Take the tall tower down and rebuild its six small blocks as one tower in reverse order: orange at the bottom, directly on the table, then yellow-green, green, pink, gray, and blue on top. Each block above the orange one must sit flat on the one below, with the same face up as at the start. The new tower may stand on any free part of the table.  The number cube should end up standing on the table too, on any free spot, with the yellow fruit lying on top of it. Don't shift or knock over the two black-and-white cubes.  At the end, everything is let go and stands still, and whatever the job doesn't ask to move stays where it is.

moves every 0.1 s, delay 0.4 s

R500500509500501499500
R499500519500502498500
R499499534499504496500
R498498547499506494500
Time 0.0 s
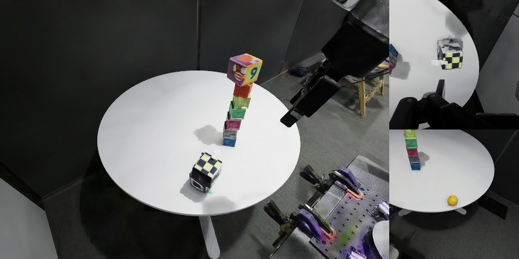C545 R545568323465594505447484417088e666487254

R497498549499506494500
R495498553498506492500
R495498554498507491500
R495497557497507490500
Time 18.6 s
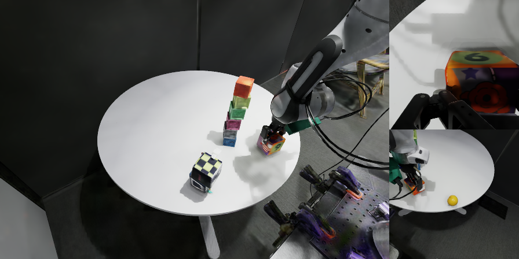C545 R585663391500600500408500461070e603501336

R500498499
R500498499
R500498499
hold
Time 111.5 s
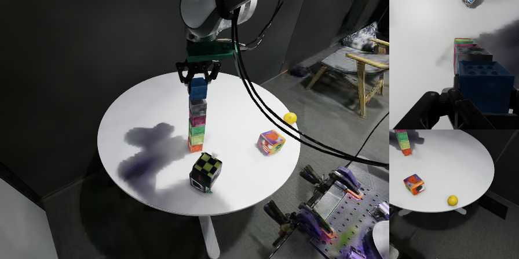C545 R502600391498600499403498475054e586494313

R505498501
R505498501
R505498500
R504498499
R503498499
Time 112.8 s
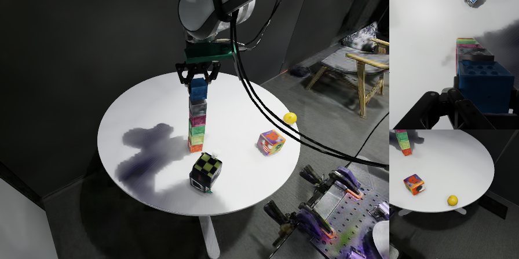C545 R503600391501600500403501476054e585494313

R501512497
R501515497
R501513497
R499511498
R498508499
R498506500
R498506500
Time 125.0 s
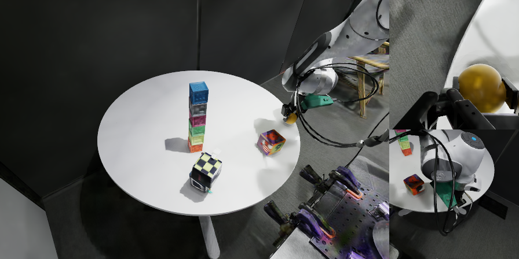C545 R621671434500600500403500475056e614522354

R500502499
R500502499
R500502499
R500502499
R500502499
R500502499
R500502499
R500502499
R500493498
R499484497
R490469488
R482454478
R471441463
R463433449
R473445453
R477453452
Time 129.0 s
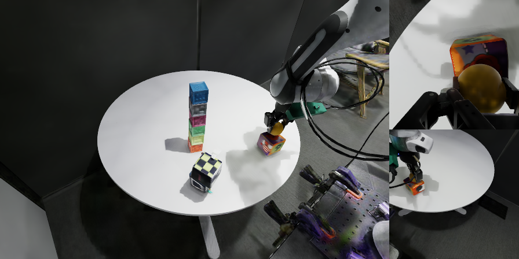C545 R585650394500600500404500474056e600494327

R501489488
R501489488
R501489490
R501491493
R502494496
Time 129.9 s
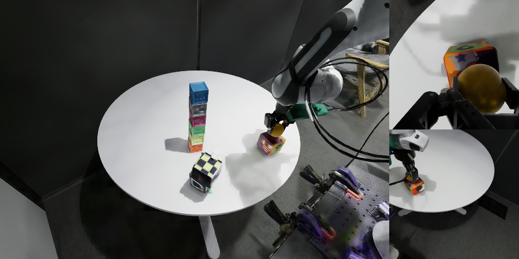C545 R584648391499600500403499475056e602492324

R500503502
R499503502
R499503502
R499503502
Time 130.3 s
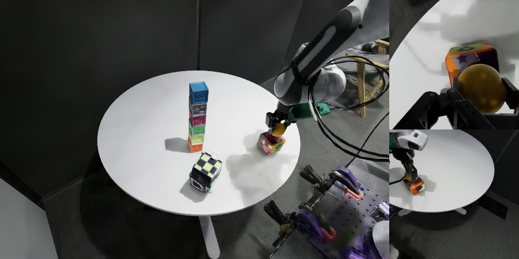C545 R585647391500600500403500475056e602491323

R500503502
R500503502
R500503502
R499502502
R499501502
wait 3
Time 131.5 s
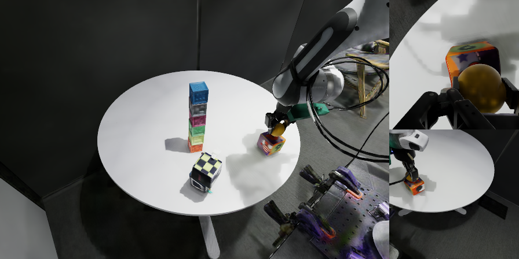C545 R585648391500600500403500475056e601492324

R499512502
R499514502
R498511502
R497507503
R497504503
R497502503
R497501502
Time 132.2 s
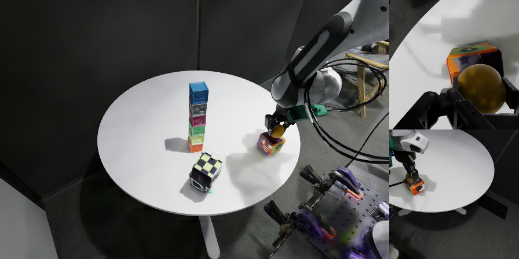C545 R585651391501600499403501475056e600493325

R497501502
R498501502502501502533
R499501502502500501533
R500501501501499500533
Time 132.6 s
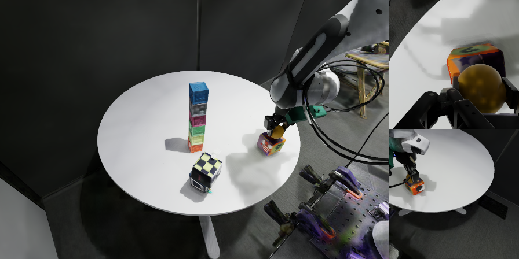C545 R585651391502600499403501475056e600494326

R501501499500499500525
R500493498500499500516
R500485499500500500506
R500471499
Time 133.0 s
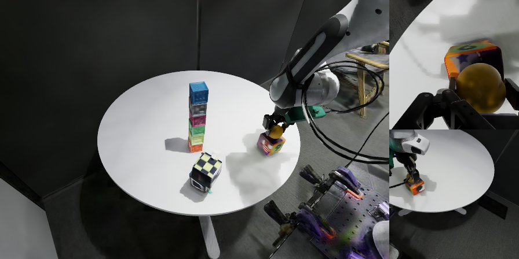C545 R584652392500600500403500476068e600494326

R501457499
R505442496
R510431492
R517428487
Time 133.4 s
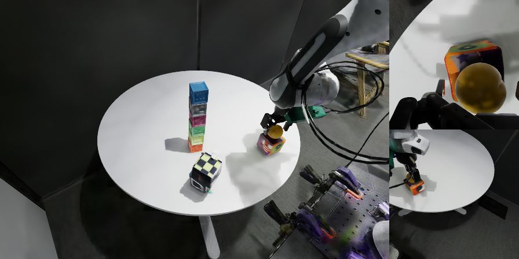C545 R584651392500600500403500475089e601493326

R523429484
R523448482
R520466481498502500500
R516481482498502499500
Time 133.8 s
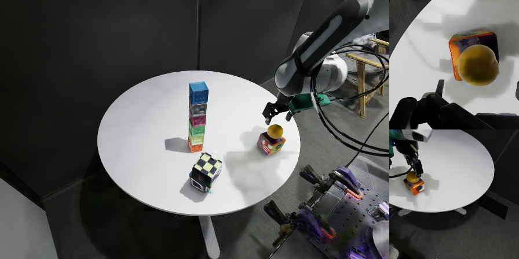C545 R585639396500600502403500474089e605488320

R514490483497501498500
R513493485497501498500
R513493487497501498500
R511492488498501498500
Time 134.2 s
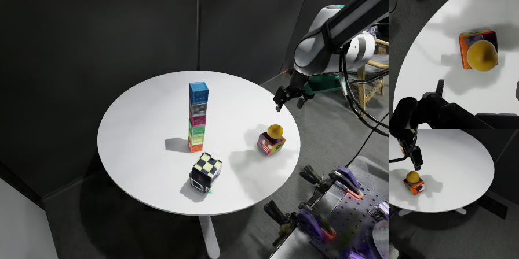C545 R590624396498600503403499474089e614480311

R509492488498501498500
R507492488
R506493488498502499500
R505493489497502499500
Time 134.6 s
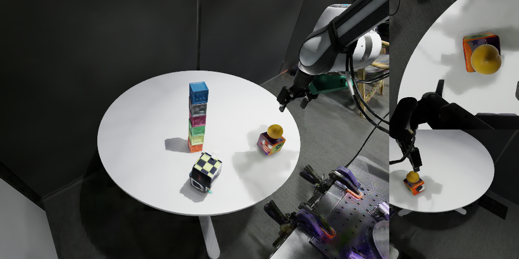C545 R592624395499600502403499474089e616480309

R505494489497502499500
R504494490
R502495493
R500497495
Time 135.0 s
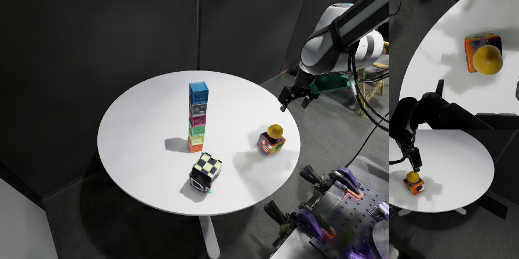C545 R593623394499600502403500474089e616479309

R499499498
hold
R500502501
R500502502
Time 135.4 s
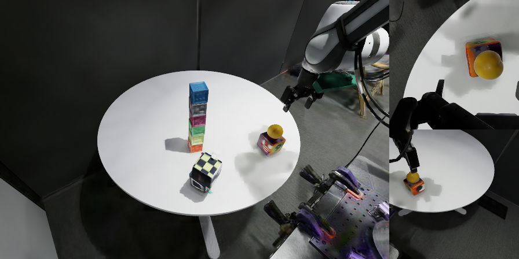C545 R595621392500600500403500476089e618479307

R500502502
R500502502
R500502502
R500502502
R500502502
R500502502
R500502502
R500502502
R500501503
R499500503
R499500503
R499499503
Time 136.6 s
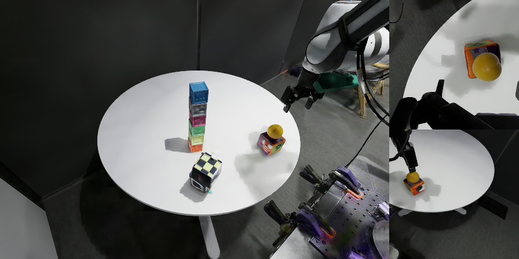C545 R594621391500600499403500476089e618478307

hold
hold
hold
hold
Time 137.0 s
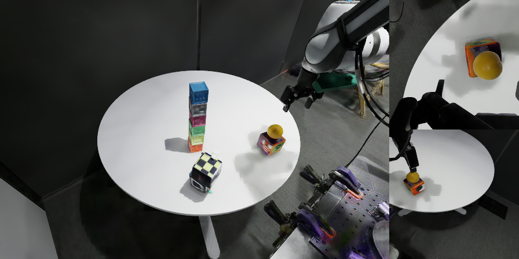C545 R594621392500600500403500476089e618478307

done
